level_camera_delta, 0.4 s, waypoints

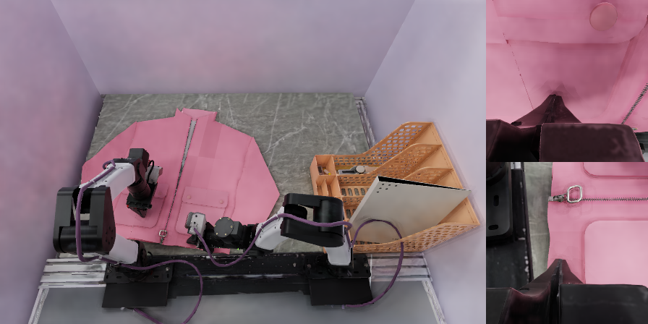R -146 927 263, -93 35 13, 14 1 99, 0. L -309 940 359, -4 100 1, 99 5 -14, 0. Camera 968, 2 86 51, 100 -2 0

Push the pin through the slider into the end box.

R510521500499500491500 L505504475497500496500
